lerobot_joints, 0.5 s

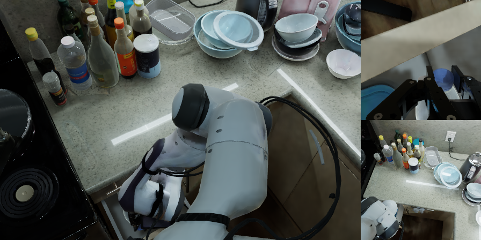R joints -7 85 20 -117 3 185 -16, 276 216 -249, -27 35 -90, -14 91 40, 31. Camera -118 73 1030, 55 0 -83, 1 -100 0
{"j1.pos": -7.5, "j2.pos": 84.9, "j3.pos": 20.5, "j4.pos": -117.2, "j5.pos": 3.1, "j6.pos": 184.7, "j7.pos": -16.0, "grip.pos": 35}

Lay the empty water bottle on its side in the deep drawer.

{"j1.pos": -5.6, "j2.pos": 89.0, "j3.pos": 19.0, "j4.pos": -112.3, "j5.pos": 1.5, "j6.pos": 184.7, "j7.pos": -18.5, "grip.pos": 0}
